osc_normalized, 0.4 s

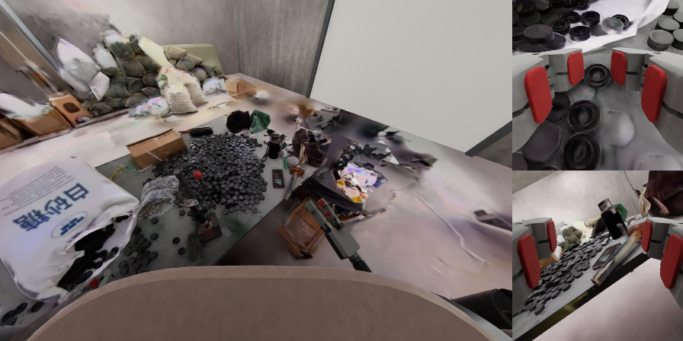R 456 -307 132, 92 39 10, 38 -76 -53, 106. L 140 711 18, 69 44 -57, 52 -85 -3, 32. Base. Camera 76 1 823, 66 1 -75, 0 -100 -1

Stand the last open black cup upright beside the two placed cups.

[0.000, 0.000, 0.000, 0.000, 0.000, 0.000, -1.00, -0.002, -0.002, 0.075, -0.001, -0.002, 0.003, 0.41, 0.000, 0.000, 0.000]
